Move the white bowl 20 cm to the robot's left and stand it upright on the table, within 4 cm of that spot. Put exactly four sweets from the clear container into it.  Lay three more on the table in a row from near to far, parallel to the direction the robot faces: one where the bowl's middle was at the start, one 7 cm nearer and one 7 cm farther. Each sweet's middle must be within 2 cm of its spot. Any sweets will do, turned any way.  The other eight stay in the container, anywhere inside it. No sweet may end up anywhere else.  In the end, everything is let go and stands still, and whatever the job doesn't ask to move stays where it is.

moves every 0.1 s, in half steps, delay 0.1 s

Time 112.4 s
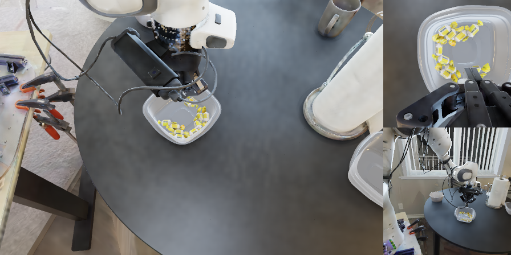C563 R497617335500600500436500577003e399484336

R423504564
R416496563
R413492561
R411490556
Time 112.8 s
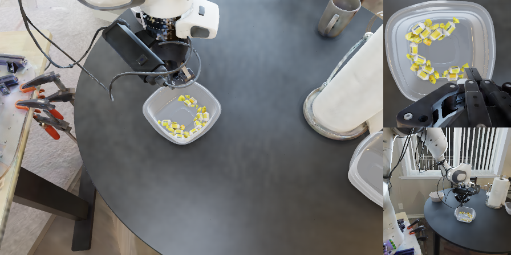C563 R490620345499600500436499576003e397483338

R411492556
R410492554
R412494555
R412494555
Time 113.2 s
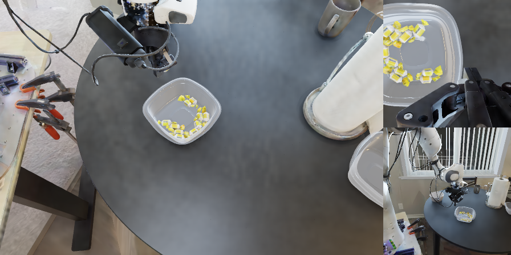C563 R480621355499600500436499577003e392480341

R413496553
R414496552
R416500550
R417506549
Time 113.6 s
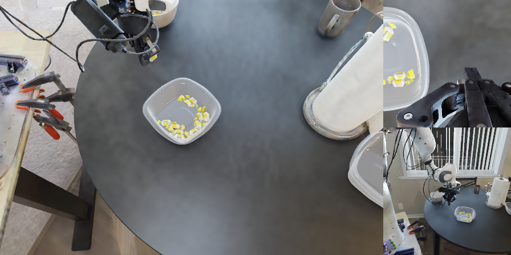C563 R470622365499600500436499577003e387479343

R420516546
R425526542
R434542534
R444552524
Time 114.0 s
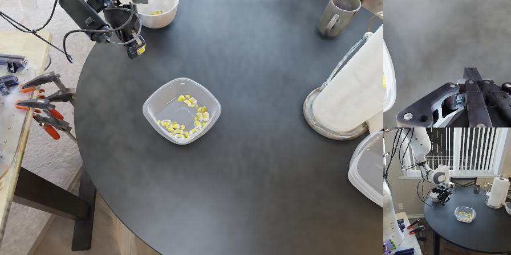C563 R461626374499600500436499577003e385478345

R459544513
R471548505
R482548501
R487542497
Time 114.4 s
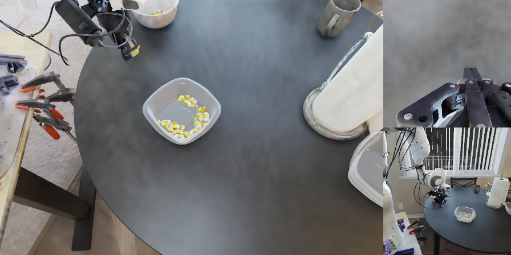C563 R456632377500600500436500577003e388479347

R488542496
R489536494
R493532492
R495526491
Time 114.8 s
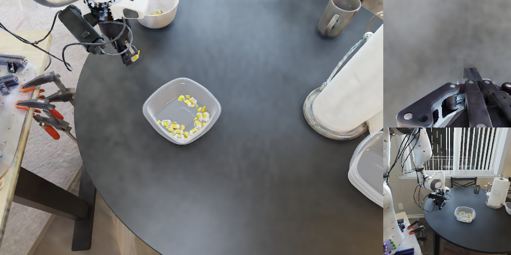C563 R455638377500600501436499577003e393482348

R496522492
R499522492
R499522492
R501520493
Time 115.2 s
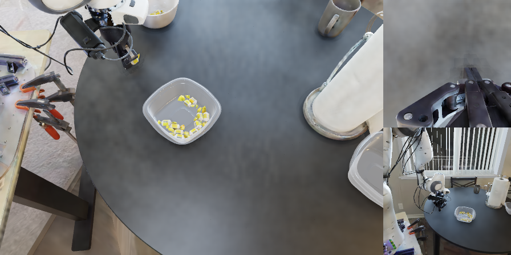C563 R455641377500600501436499577003e395483349

R501514493
R501510493
R501504493
R501502493
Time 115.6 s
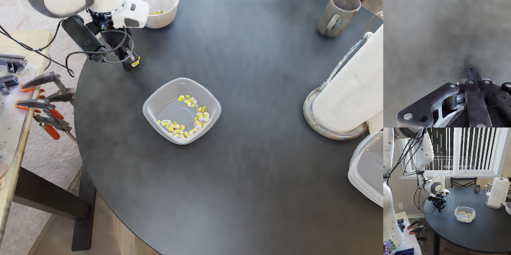C563 R454643377500600501436499577003e397484349

R501502493
R502502491
R501502493
R501502493
